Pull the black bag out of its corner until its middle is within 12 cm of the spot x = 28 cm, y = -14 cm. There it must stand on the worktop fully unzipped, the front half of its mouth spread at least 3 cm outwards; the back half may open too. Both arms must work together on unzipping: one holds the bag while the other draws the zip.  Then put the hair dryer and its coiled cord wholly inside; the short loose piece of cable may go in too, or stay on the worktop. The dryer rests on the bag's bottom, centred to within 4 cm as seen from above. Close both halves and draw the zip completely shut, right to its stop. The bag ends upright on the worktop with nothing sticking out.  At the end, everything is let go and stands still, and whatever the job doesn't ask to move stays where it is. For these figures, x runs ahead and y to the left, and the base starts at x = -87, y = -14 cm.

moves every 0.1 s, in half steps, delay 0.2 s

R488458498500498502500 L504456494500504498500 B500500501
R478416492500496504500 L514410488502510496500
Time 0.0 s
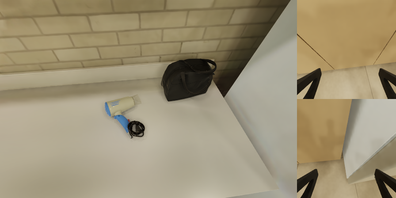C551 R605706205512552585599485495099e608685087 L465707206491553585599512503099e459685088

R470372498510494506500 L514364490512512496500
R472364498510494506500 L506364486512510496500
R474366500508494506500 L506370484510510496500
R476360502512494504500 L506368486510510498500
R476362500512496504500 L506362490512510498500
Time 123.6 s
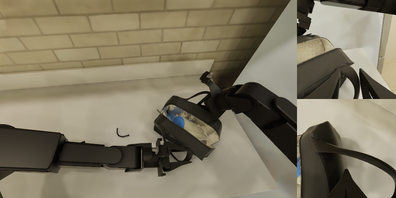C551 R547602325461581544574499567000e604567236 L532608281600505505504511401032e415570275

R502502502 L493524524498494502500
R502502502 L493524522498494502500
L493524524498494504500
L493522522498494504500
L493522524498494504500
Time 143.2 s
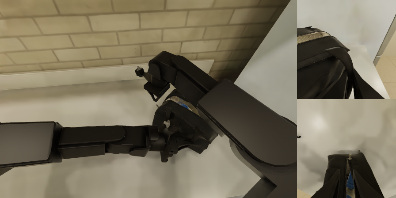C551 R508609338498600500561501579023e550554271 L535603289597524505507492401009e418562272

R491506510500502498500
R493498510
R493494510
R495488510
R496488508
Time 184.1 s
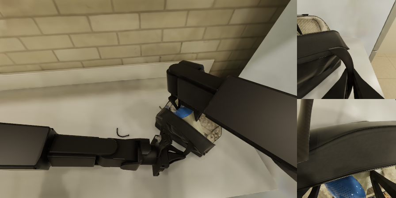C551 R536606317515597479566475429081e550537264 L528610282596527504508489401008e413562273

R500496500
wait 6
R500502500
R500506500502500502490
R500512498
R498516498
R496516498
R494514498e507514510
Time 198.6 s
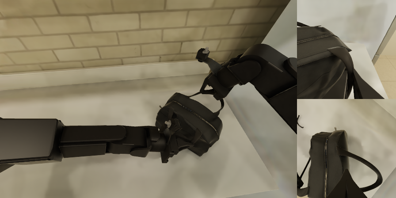C551 R543584326471591529568499573000e594551244 L535604289597526504507489401008e419561274

R461502524494502494524e448466529
R458510532490506491524e434464535
R446506537491504485519
R436508541491502489500
R447524547491506489500
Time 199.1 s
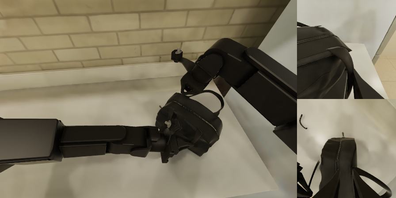C551 R529586329478595521565498576022e581545253 L535604289597526504508489401008e419561274

R459540554489508489500
R478530539490508493500
R480536535492508496500
R484546533490508491500
R482560537489508489500e438522541
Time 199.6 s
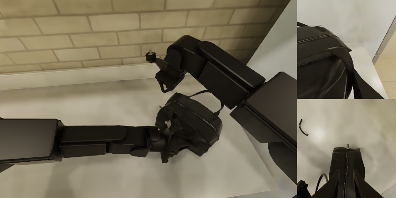C551 R515591336487598513564498577023e564544264 L535604289597526504508489401008e419561274

R483544525492506494500
R497530520496506494500
R507528520496508496500
R509532521496508496500
R499536516496506496500
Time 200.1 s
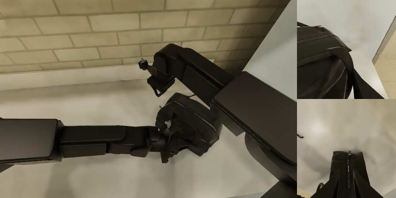C551 R511601338494600506564499577023e555547269 L535604289597526504508489401008e419561274

R499528514496504496500
R501520514
R505518516498506498500
R505518514498506498500
R501520516498506498500
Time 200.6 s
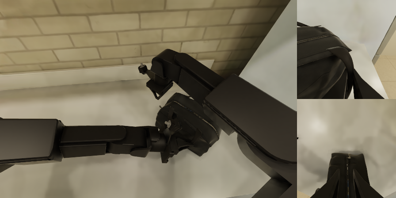C551 R511607340497600503565500576023e553550272 L535604289597526504508489401008e419561274

R501518514498506496500
R503514514500506498500
R505508514
R507504512
R507504512
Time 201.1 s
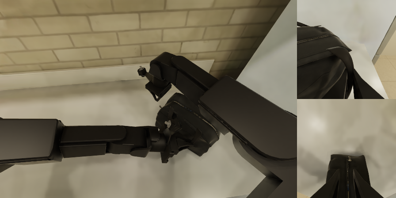C551 R510610340499600501565500576023e551551273 L535604289597526504508489401008e419561274

R507504512
R507504512
R503502510
R502498506
R498496502
R498498502
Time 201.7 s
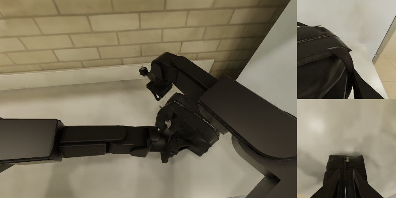C551 R511611341499600501566500575023e551552273 L535604289597526504508489401008e419561274

hold
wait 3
R500518500494500494500
R500538500491498489500
R498554502489498487500
R500554500489500487500
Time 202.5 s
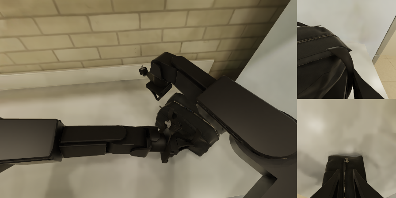C551 R511611342500600501567499574023e550552274 L535604289597526504508489401008e419561274

R506542502491502489500
R506534500493500490500
R504520502496500494500
R504518498496500496500
R504516498496500496500
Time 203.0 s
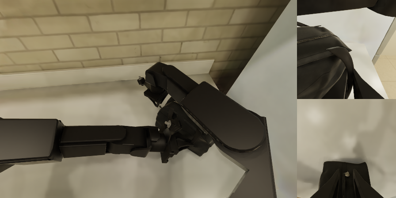C551 R511625342510599492566499575023e543559278 L535604289597526504508489401008e419561274

R506518496494500496500
R502512498
R504506494498500498500
R510502493498502498500
R511502491
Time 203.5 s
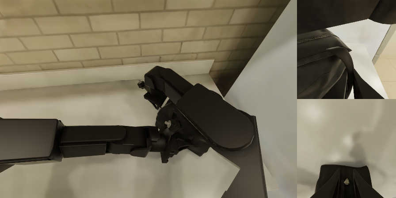C551 R512629342514599490566499575023e541561279 L535604289597526504508489401008e419561274

R513500489
R517500487498500498500
R519498489
R518496495498502500494
R514492499500502500494
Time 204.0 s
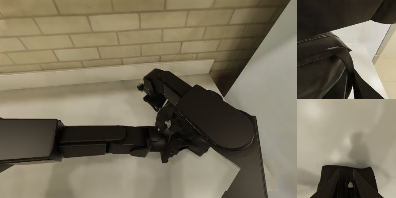C551 R512631340515598488565499576023e541561279 L535604289597526504508489401008e419561274

R512492499500502500488
R508492496500500500489
R508492494498500500491
R506494494498500500494
R506494494498500500495
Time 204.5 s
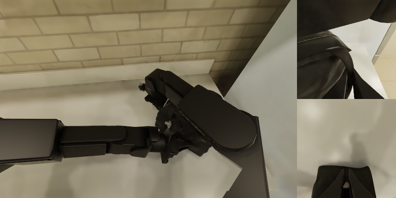C551 R513631340515598489566498575009e542561279 L535604289597526504507489401008e419561274

R506494494498500500495
R506494494498500500504
R506494494
R506494494
R506494494
R506494494
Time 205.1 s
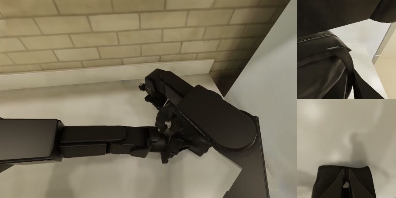C551 R513631340515598489566498575008e542561279 L535604289597526504507489401008e419561274

R506494494
R506494494
R506494494
R506494494 L498498504
R506494494
R506494494
R506494494
R506494494
R502476496506500506500
R500456498511500515500 L498500504
R500442496513498517500
R502434496513500515500e555474477
R504428494513500513500e555472475 L498500504
R503428490511498515500 L498500504
R509424490511500515500 L498500504
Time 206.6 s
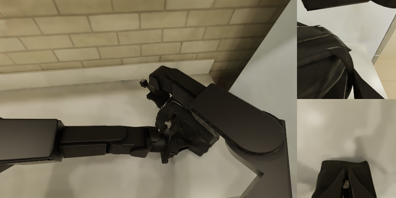C551 R513624339506600496566499575008e550557276 L535604289597526504507489401008e419561274

R511418489513502515500 L498498508
R513416487515502517500 L495498512
R513416485517500517500 L493496518
R513418481517498517500 L491496524500494498491
R515420477517498517500 L488494531500492498491
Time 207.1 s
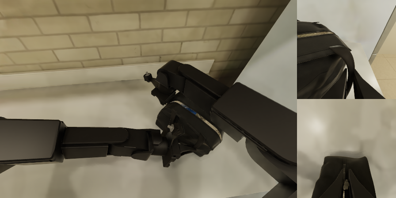C551 R515615337497600503566499575008e559553271 L536605286596526501504488401010e420561274

R517424473517498517500 L488494537502490498490
R520430471517498517500 L488494541502490498490
R524442469515498515500 L488492539502490498490
R526450465513498515500 L488492541502488498490
R530460462511498515500 L488492539502488498490
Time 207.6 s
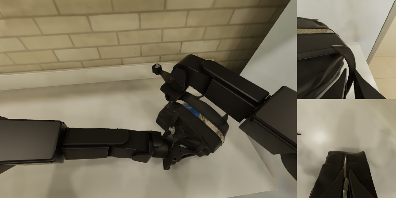C551 R520601333482597517566499575008e573548260 L537605283596527499502488401011e420561274

R536472458511498513500 L488492539502488498490
R541484454511498511500 L488492539502488498490
R541494450507498510500 L488492539502488498490
R543506448505498510500 L488492539502488498490
R543514450505498510500 L488490537502488498490
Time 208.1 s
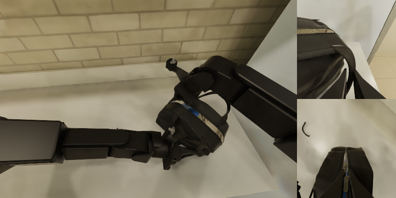C551 R525593327470591529566498575008e586547250 L536606284596527499503488401011e420561274

R543510450505498510500 L488490533500488498491
R541504454507498510500 L488490531500488498491
R540498456509498511500 L488490527502490498491
R541496454509500511500 L488490529502490498491
R543498454509500513500 L488490529502490498491
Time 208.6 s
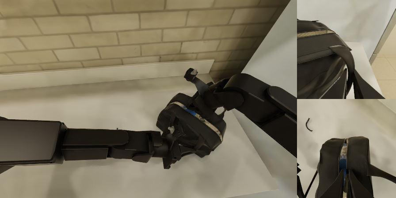C551 R535594318460584536566499575009e600554237 L536606285596527503506488401010e420561274

R541498454511498515500 L488488529502490498491
R540500456511500515500 L488490529502490498491
R538500456511500513500 L488488531500490498492
R538502456511498513500 L488488531500490498492
R538504456513498515500 L488488531502490498492
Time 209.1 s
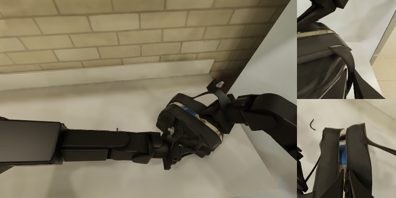C551 R543594310452576543566500575009e610562225 L536606285596526504507488401009e420561274

R536510458513500515500 L488488529502490498492
R534514460511500515500 L488488527502492498492
R532520462509498513500 L489488525502492498492
R532526464509498513500 L489488525502492498492
R530538468507498512500 L489488525502492498492
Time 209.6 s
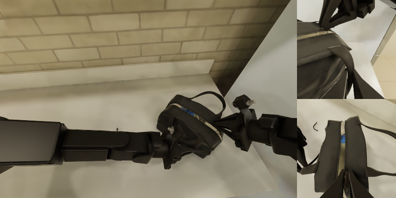C551 R553595302442562553567498575008e617573209 L536606286596527505509488401009e420561274

R530542468505498510500 L489488525502492498492
R526552471504500508500 L489488525502494498492
R523558475502500508500 L488486527502494498492
R521564477500500508500 L488486527502492498492
R519570479498500506500 L488486527502492498492
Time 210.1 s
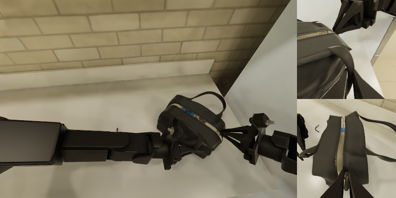C551 R559601297436549559566496575008e620581199 L536606285596526505509488401009e420561274

R517576481494500504500 L488486527502492498492
R515580483492500502500 L489488525502494498492
R509580486494500502500 L491488526502494498492
R505580490494500504500 L491488524502494498492
R500580494492500502500 L493488524502494498492
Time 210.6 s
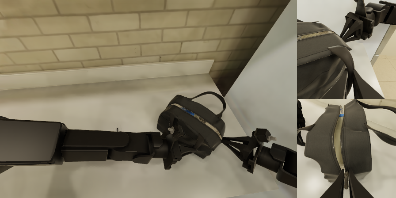C551 R563611295433542562566496575008e620584194 L536606285596527505509488401009e420561274

R500576494492498502500 L493488524502494498492
R500560494492498500500 L493488524502494498492
R500558494490498498500 L493488524502494498492
R498556494490500498500 L493488524502494498492
R498556494490500496500 L493488524502494498492
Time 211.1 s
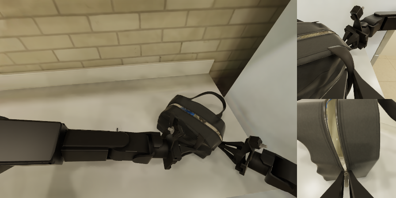C551 R564620295432537563567497574008e620583196 L536606285596527505509488401009e420561274

R498550494490498496500 L493488524502494498492
R498548492490498498500 L493488524502494498492
R498546492490498498500 L493488524502494498492
R496546492490498496500 L493488524502494498492
R496548492490498496500 L493488524502494498492
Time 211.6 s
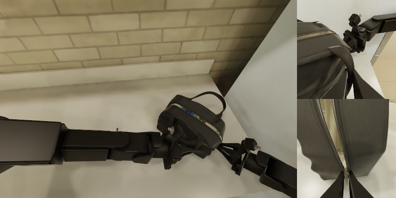C551 R563625296432536563567497574008e620583198 L536606285596527505509488401009e420561274

R496542492490498496500 L493488524502494498492
R499536490490498496500 L493488524502494498492
R499532490490498496500 L493488524502494498492
R499530490490498496500 L493488524502494498492
R499532490490498496500 L493488524502494498492
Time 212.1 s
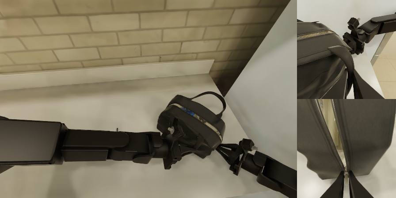C551 R563628297432537563567497574008e620582199 L536606285596527505509488401009e420561274

R499532490490498496500 L493488524502494498492
R499530490490498496500 L493488524502494498492
R499532490490498496500 L493488524502494498492
R499530490492498496500 L493488524502494498492
R499530490490498496500 L493488524502494498492
R498530490490498496500 L493488524502494498492
R498530490490498498500 L493488524502494498492
R498530490490498498500 L493488522502494498492
R498528490490498498500 L497488518
R498524492490498496500 L501486514502496498492
R498524492490498496500 L501486512
R498520492492498498500 L507484510502498498492
R498516492492498498500 L512484509502500498492
R498518492492498498500 L512484509
R498518494494498498500 L509484510
R498518494494498498500 L507484510
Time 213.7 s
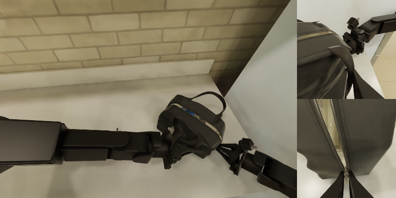C551 R563628297432538563567498574008e620582200 L536606286596527505509488401009e420561274

R498518494494498498500 L507484510
R498518494494498498500 L507484510
R498518494494498498500 L507484510
R498518494494498498500 L507484510
R498516494494498498500 L507484510
R498518494494498498500 L507484510
R498518494494498498500 L507484510
R498518494494498498500 L507484510
R498516494494498498500 L507484510
R498518494494498498500 L507484510
R498516494494498498516 L507486510
R498518494494498498516 L506488508
R498514494496498498512 L506492506
L504494500
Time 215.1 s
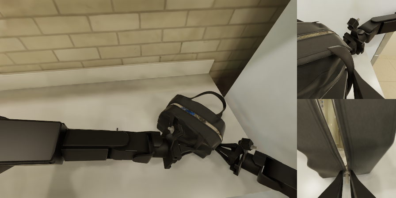C551 R563629296432540562567499574016e620582200 L536606286596526505509488401009e420561274

R512494493 L506496498
R525488483498496498500 L506496496
R537482478 L506496496
R541476478502500500500 L504496498
R533478486 L504496500
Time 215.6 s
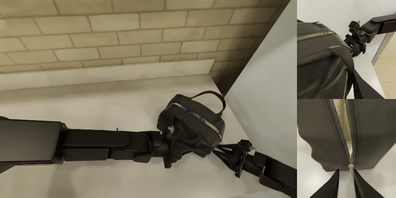C551 R564630294431544558564499577024e620582199 L537606286596526506509488401009e421561274

R524472495504504502500e499496476 L504496500
R520464499504506500500e499494478 L504492494
R522476495500506500500 L504494492
R520474495 L504494492
R518470497504504500500 L504494494
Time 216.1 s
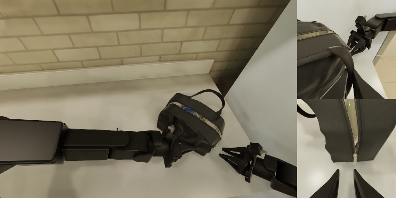C551 R568628290430545556562500578024e620583194 L537606287596527507510489401009e421561274

R518472497504504500500 L502494494
R518468499506506502500 L502494496
R518472501506506502500 L502494496
R514476501506504502500 L502494496
R512480503504504500500 L502494496
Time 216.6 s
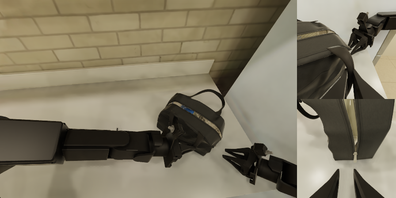C551 R569625288431546555562500578024e620583192 L537606287596526507510489401009e421561274

R514480505504506500500 L502494496
R512478505506506502500 L500496496
R512480503506504502500
R510488501
R506492502 L502498496
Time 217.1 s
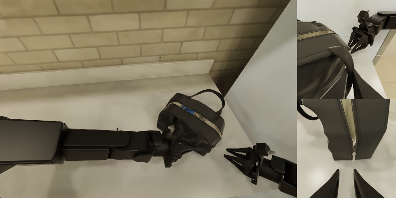C551 R570624288431546556563499578024e620583191 L537606287596526507510489401009e421561274

R504494502
R504496502
hold
hold
hold
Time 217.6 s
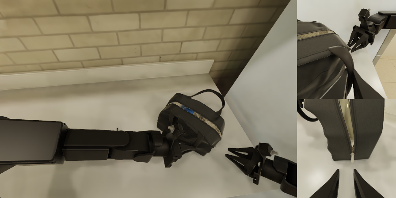C551 R571623288432546557564499577024e620584190 L537606287596526507510489401009e421561274

hold
R502470508496498496500
R501440516492496492500
R500418530497494488500
R491450524500492492500
R485452523500494492494
R491446518491496490494
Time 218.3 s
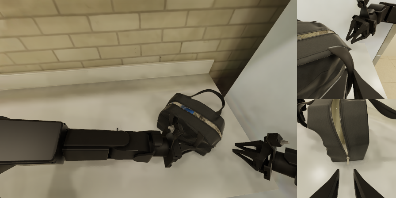C551 R573614290434551554564501577024e620583191 L537606287596526507510489401009e421561274

R487418527495494490488
R485446523500494492489
R485454523498498492492
R487448525491500488495
R476428533495496488500
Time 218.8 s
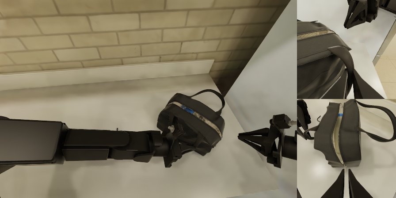C551 R572601294436558550562500579005e620581198 L537606287596526507510489401009e421561274

R466438548495498488500
R467454556491504486500
R467464552491502488500
R461470558493500488500e478472577
R465480566491504488500e474474581
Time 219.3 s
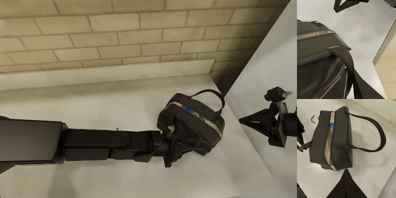C551 R570590302444568547565500576000e618576208 L537606287596526507510489401009e421561274

R456492574489504487500
R468504546491502490500
R470506547490502492500
R471510557489506489500
R460508568489504487500
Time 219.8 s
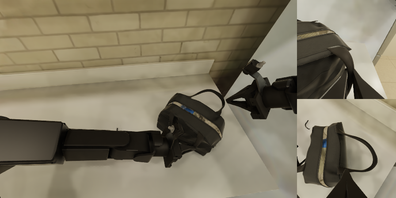C551 R562582316451575545567499574000e612569226 L537606287596526507510489401009e421561274

R449530557491498490500
R457552552494502494500
R470560537492502496500
R475566521492498494500e483498529
R475564517496496496500e489504521
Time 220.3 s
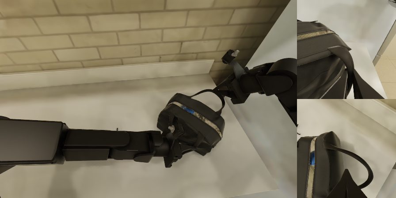C551 R556586328457579544571499571000e605565237 L537606287596526507510489401009e421561274

R484572507494496494500
R482566501494496498500
R482554495496496498500
R482544491496496496500
R485540485496496496500
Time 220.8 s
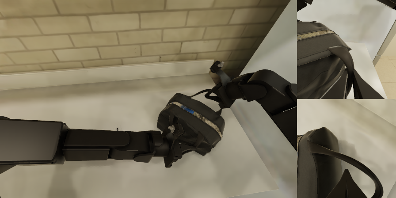C551 R554597332458580543571499571000e604567240 L537606287596526507510489401009e421561274

R487534481496498496500 L502498504
R487528479494498498500 L504496506
R487520483496496498500 L504496508
R487518485 L506496508500496500492
R487516483 L507496510
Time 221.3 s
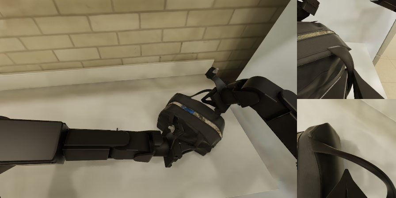C551 R551601330458580543570499571000e605568239 L537606287596526507510489401009e421561274

R487516483 L508496508
R489514489 L507496510
R490512494 L509496514500496500492
R494512496 L507496510
R494512496 L506498508
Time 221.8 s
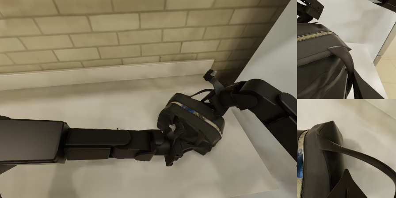C551 R550601328458580543570499571000e606568238 L538606288596526508511489401009e422561274

R494512496 L504498508
R494512496 L504498508
R494512496 L504498508
R494510496 L504498508
R494510496 L502498508
R494510496 L502498506
R494510496 L502498506
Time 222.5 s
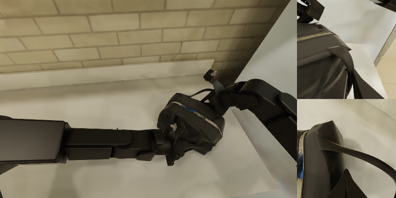C551 R550602328458580543570499571000e606568238 L538605288596526508512489401008e422561274

R494508496 L502498506
R494508496 L500498506
R494508496 L500498506
R494508496 L500498506
R494508496 L500498506
R494508496 L500498506
R494508496 L500498506
R492508494 L502498508
R490508492 L503498510
R489510487 L505496512
R485510487 L507498514
R485510487496496498500 L505500514
R485510487496494498500 L503500514
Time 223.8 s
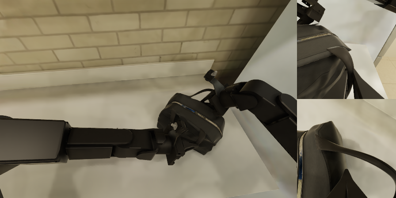C551 R550602328459580544571499570000e606569238 L539605289596526508511489401008e423561275

R485510487496494498500 L501500514
R485510487496494498500 L501500514
R485510489498494498500 L501500514
R485510489498494498500 L501500514
R485510487496494498500 L501500514
R485510487496494498500 L501500514
R485510489496494496500 L501500514
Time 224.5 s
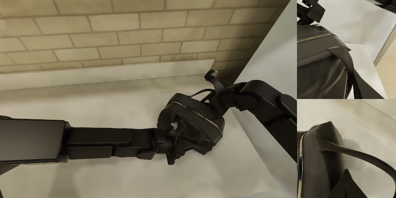C551 R550602328459580544572499569000e606569238 L539605289596526508511488401008e423561274

R485510489496494496500 L501500514
R485510487496492498500 L501500514
R485510489496492498500 L501500514
R485510489498494496500 L501500514
R485510489496494498500 L501500514
R485510489496494498500 L501500514
R485510487496494498500 L503500516
R483510485496494498500 L503500518
R481508483496494498500 L505502518
R479508481498492498500 L507502520
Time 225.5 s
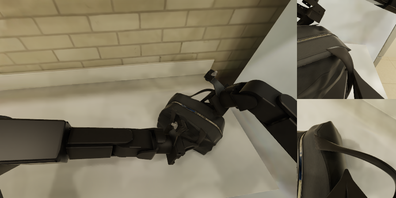C551 R550602328459580544572499569000e606569238 L539605289596526507511488401008e423561274

R477508481498492496500 L505502520
R477508483496492496500 L505502518
R477510483496490498500 L505502518
R477510485496490498500 L503502518
R479510485496492498500 L503504518
